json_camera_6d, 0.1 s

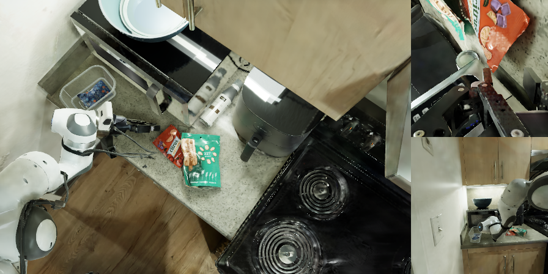R -180 -35 1378, 89 5 45, -43 -21 88, 39. Camera 1373, 0 -25 -97
{"arm": {"position": [-0.180, -0.035, 1.378], "rotation": [-0.140, 0.977, 0.161, -0.435, -0.207, 0.877], "gripper": 0.039}}

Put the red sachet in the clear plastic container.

{"arm": {"position": [-0.185, -0.043, 1.389], "rotation": [-0.139, 0.977, 0.160, -0.424, -0.205, 0.882], "gripper": 0.038}}
